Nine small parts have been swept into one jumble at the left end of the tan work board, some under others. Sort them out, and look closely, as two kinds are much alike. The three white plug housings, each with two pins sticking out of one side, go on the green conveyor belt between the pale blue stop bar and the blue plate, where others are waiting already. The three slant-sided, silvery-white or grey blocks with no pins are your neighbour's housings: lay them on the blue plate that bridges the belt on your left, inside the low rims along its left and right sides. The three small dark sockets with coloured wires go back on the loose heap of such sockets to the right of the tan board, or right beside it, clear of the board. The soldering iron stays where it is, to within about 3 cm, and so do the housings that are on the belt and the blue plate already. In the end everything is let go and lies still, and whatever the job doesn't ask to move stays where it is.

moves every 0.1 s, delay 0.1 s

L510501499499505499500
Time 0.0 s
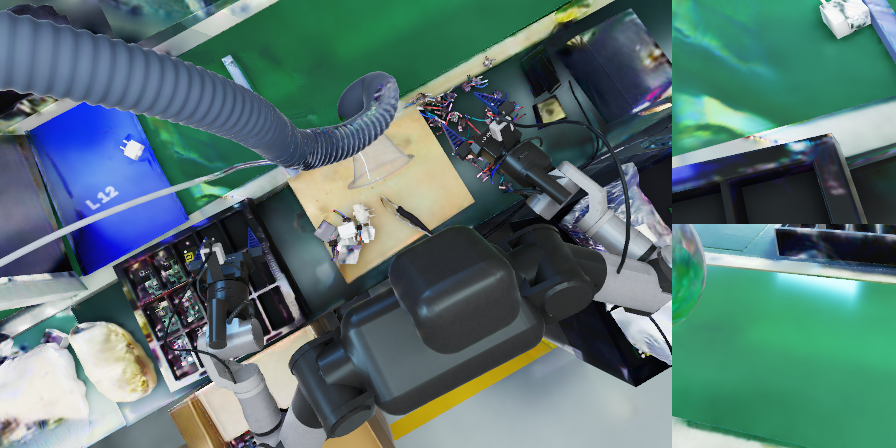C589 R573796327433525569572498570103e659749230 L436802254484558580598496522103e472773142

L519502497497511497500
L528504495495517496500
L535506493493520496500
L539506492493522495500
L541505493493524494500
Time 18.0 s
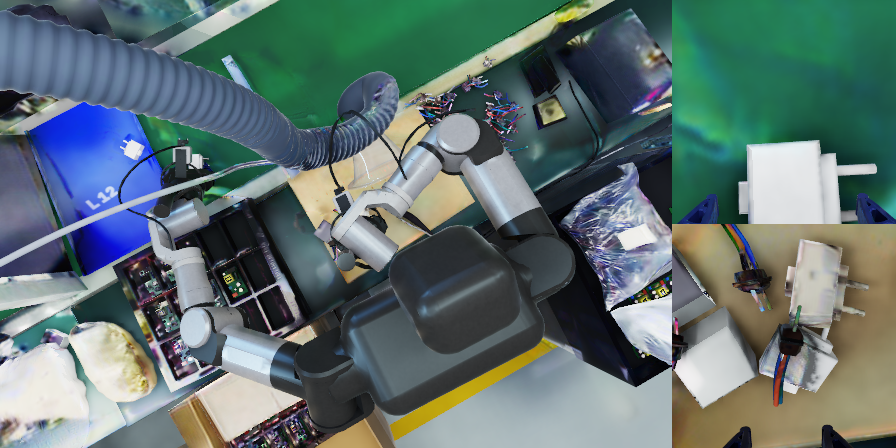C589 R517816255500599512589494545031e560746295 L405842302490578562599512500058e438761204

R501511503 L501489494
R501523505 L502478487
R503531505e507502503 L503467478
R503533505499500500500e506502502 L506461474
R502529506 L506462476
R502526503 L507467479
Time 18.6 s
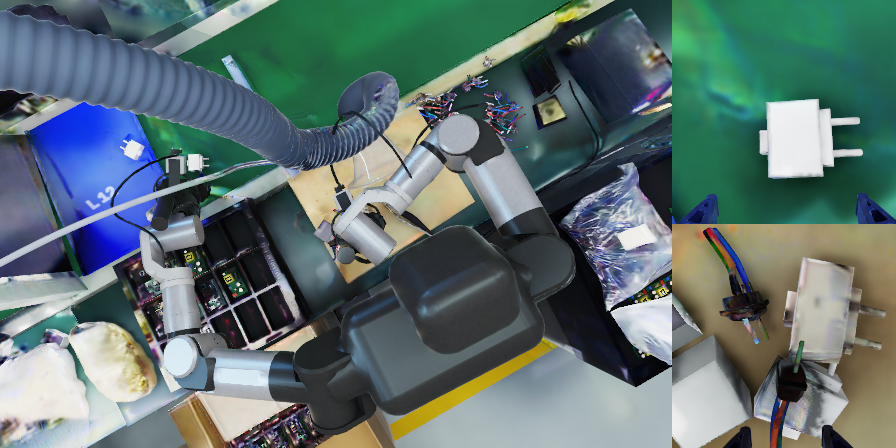C589 R517830258499599512589495545031e562748296 L406825292490577562599512501058e432753191

R501522501 L505475483
R501518500 L504480486
R501513500 L503490492
R500509499 L501497497
R500505498500500500469 L501501498
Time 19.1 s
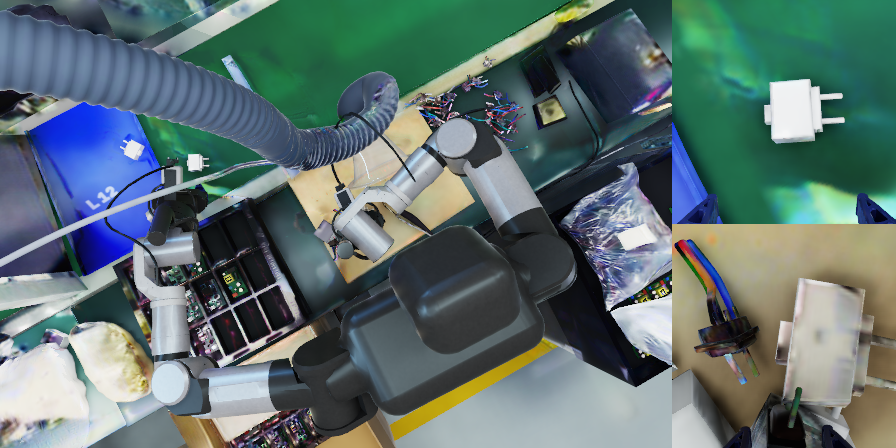C589 R517838259500599512589495545031e563752295 L407817287490577563599512500058e430745183

R500503498500500500469
R500501498500499500483
R501501498499499500485
R501501498499500500485
R501501498499500500485
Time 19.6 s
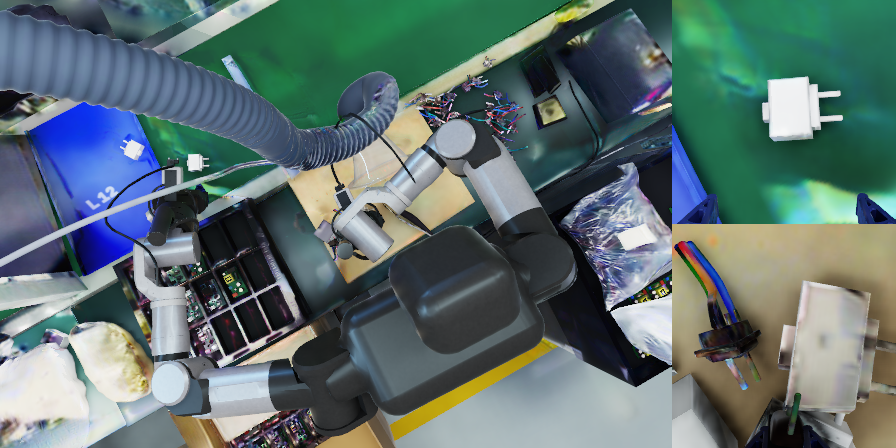C589 R517838259499599512589495545015e563752295 L407817287490578562599512500058e430745183

hold
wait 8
R501493497
R501486496
R499473498
R498465498
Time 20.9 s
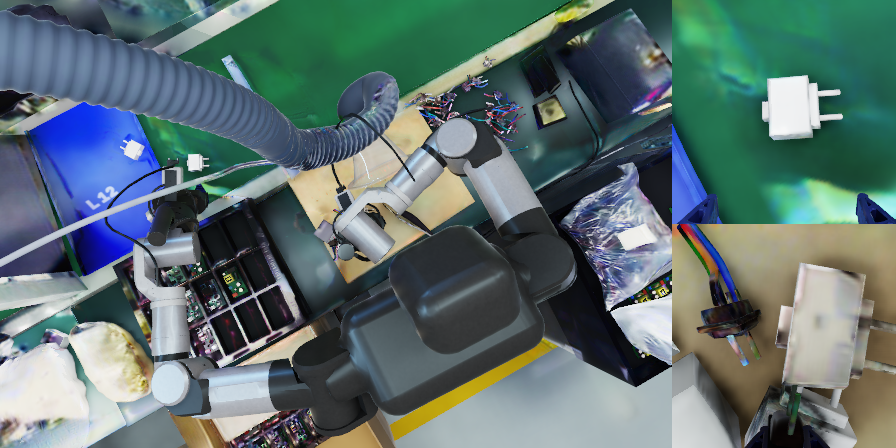C589 R518833257501599510589495545015e563750295 L407817287490578562599512500058e430745183

R497460498
R498459498
R497475500
R497492501e497488502
R499498502e498491501
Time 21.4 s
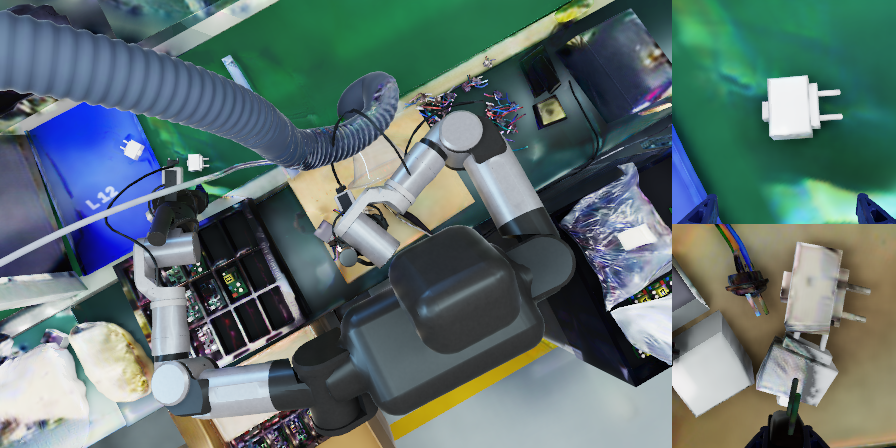C589 R518820255500599510589496545015e561744297 L407817287490578562599512500058e430745183

R499498503
R500499502
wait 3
R511499508500499499490
R523500516499498499490
R537501524498497499490
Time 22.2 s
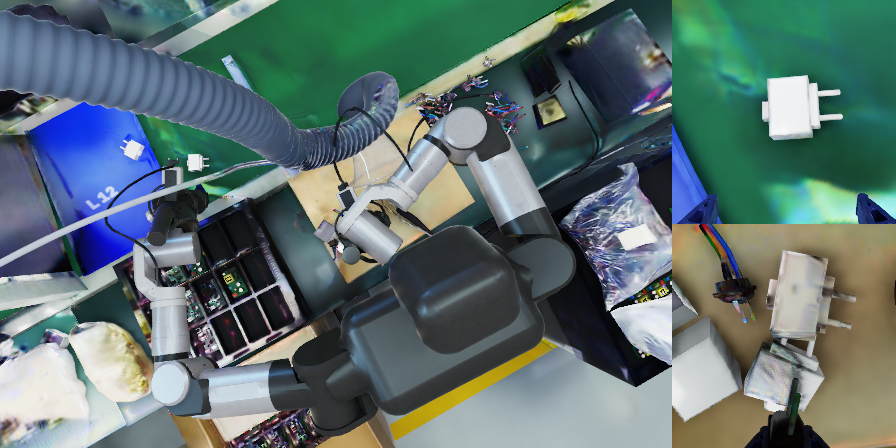C589 R522819259500599511588495546015e568741300 L407817287490578562599512500058e430745183

R546501529498496499490
R550502534498496499490
R549503535498496500490
R548503538499497500490
R547504539499497500490
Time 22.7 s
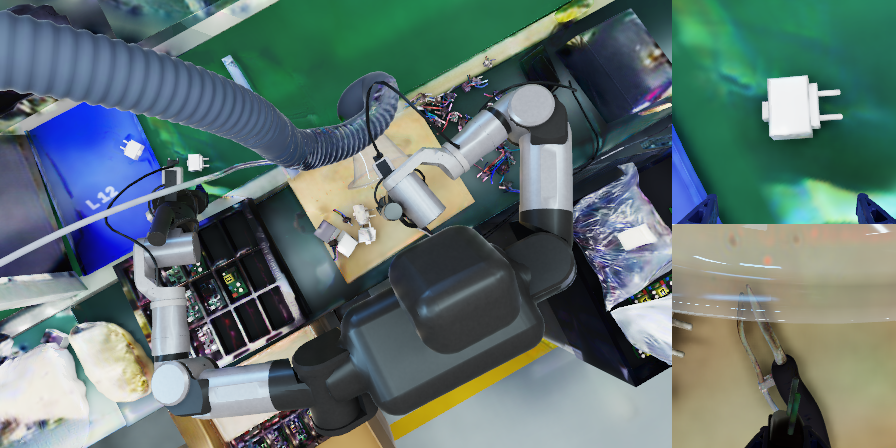C589 R544819276500600509585496553015e594736307 L407817287490578562599512500058e430745183

R545505542499497500490
R544505543499497500490
R542506546500498500490 L513501495501505499500
R540507548500498500490 L526501489502510498500
R537507550500498500490 L541503483502515497508
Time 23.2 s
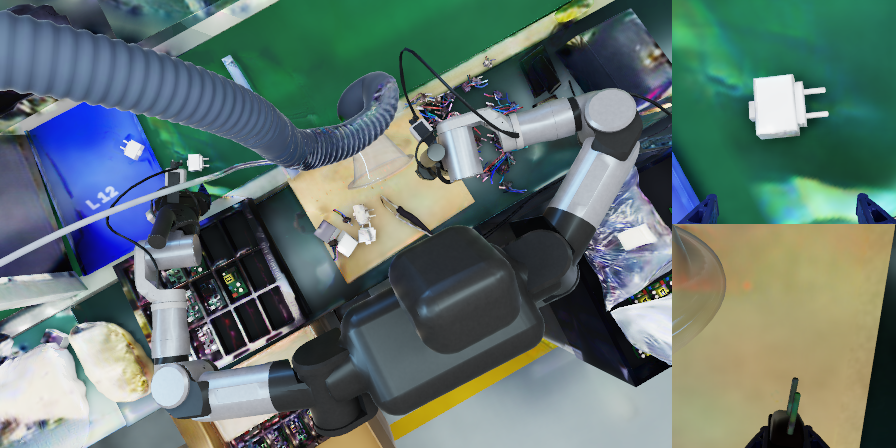C589 R568822302498600508579497561015e624726301 L412817284496577564599511493058e430744180

R536508552501498500490e524497486 L551503480502519496508
R533509552501498501490e518501489 L557503478501521495505
R531509552501498502490 L557503479500522495500
R527509552502499501490 L558502480499522495500
R525510549502499501490 L559502481499522496500
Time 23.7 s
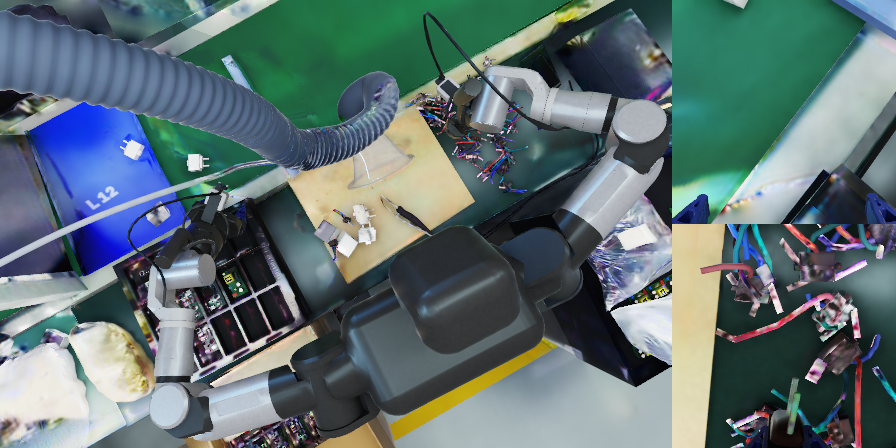C589 R584825329496599510575496566015e633725296 L442819274527575560589503455066e431742173

R518516540 L560501483498522496500e503513500
R516522533501500501490 L561502484497522496500e504518505
R510527522 L561500486497523497500
R508529515 L562500487496523497500
R503526507500500500490 L560500489496522497500
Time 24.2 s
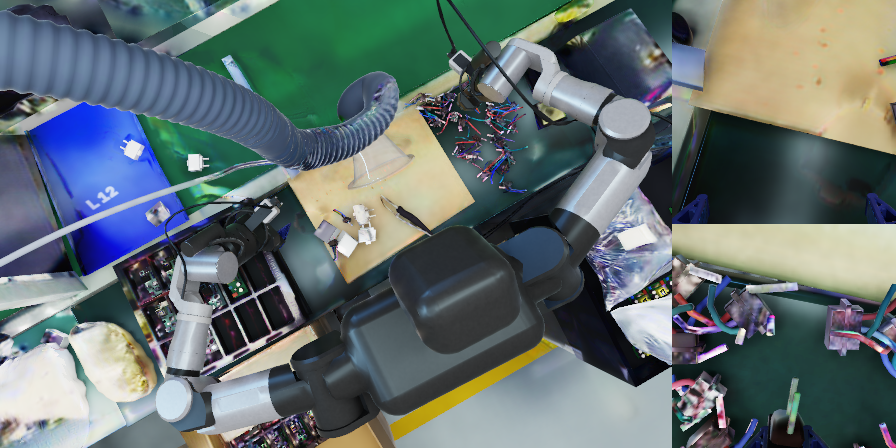C589 R590836345494599512574497568015e630731298 L473819265553576538564494423066e432749177

R502522504 L558500491495522498500
R501517501 L551499493495519499500
R501512500e498512499 L544498495496516499500e508521531
R501507500500500500514e500509498 L534500496497513499500e509518526
R500504499499500500513 L528499498497510499500
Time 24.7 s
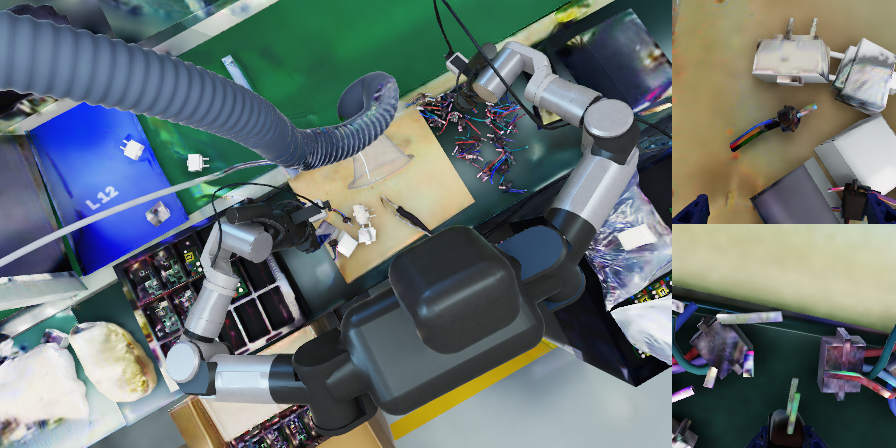C589 R591843346494599512574496567016e628736298 L498819261564576513535486408066e434757190

R500502499499500500510 L513500499498505500500
L504500501
hold
hold
hold
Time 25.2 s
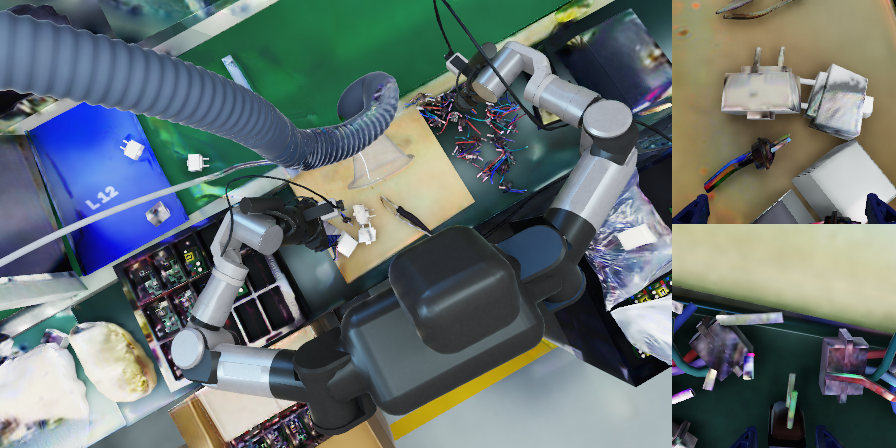C589 R591843346494599511574497568026e628736298 L501819260564576509531484406066e436760196

R501489498 L505509504
R502477498 L511518508
R501464499 L517524510
R500458498 L519527512
R500460498 L519526509
R500464498 L518524506
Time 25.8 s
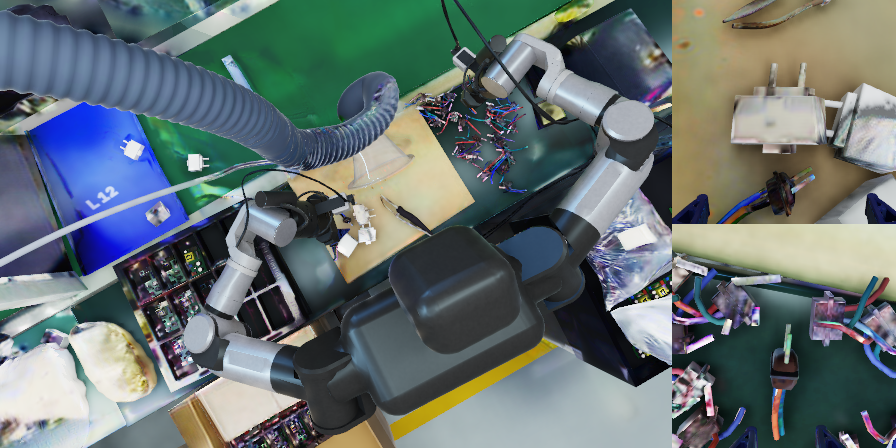C589 R592829344494599511574497567026e632729296 L508830265564576509531484406066e440766200

R499471498 L516521504
R499476499 L515518502
R499487499 L512515501
R500495501 L510513501
L507509501
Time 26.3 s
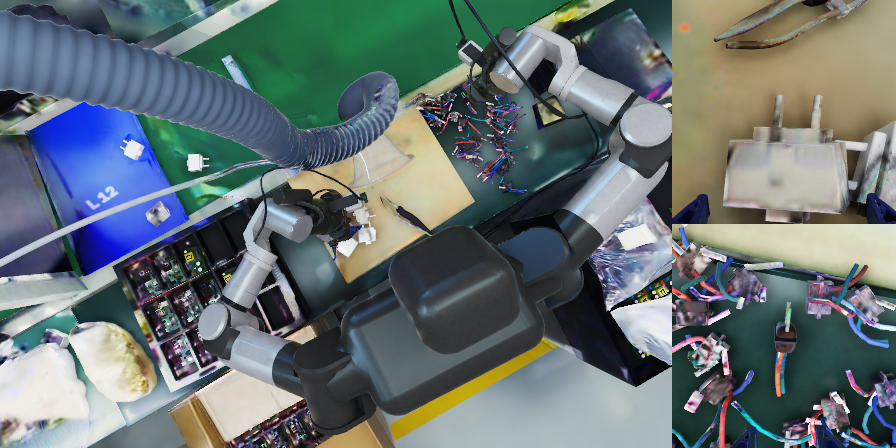C589 R592818343494599511574497568026e635723295 L516839266564576509531484406066e446772203

L506506500
L503503501500500500460
L501502500500500500460
L500501501500500500460
L500501500500500500460
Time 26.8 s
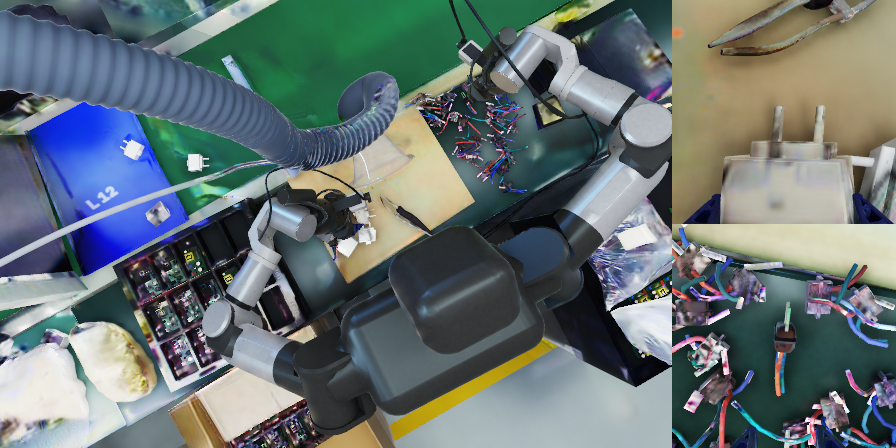C589 R592818343494599511574497567026e635723295 L518841267564576508531484406054e447773204

L500501500500499500460
hold
L496495498
L491490497
L486480496
